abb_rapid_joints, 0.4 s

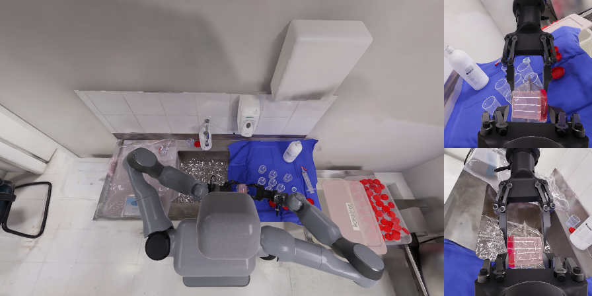R joints 4 -18 -70 127 26 24 -28, 300 -179 499, 34 79 -51, 88 -8 47, 54. L joints 131 69 -69 -127 -58 -3 -25, 304 -149 499, 18 -86 -48, -88 7 -47, 65. Camera -20 -11 1637, 47 -2 -88, 0 -100 2
T_ROB_R: MoveAbsJ [3.8,-18.5,-69.7,127.4,25.8,24.1,-28.4], vmax, fine, tool0;
T_ROB_R: g_MoveTo 53.9;
T_ROB_L: MoveAbsJ [131.3,68.8,-68.7,-126.8,-57.8,-3.0,-25.3], vmax, fine, tool0;
T_ROB_L: g_MoveTo 64.8;

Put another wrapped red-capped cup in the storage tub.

T_ROB_R: MoveAbsJ [3.9,-20.0,-69.1,127.3,26.7,25.2,-30.2], vmax, fine, tool0;
T_ROB_R: g_MoveTo 51.5;
T_ROB_L: MoveAbsJ [129.9,67.2,-68.1,-128.1,-57.5,-3.3,-24.5], vmax, fine, tool0;
T_ROB_L: g_MoveTo 67.8;
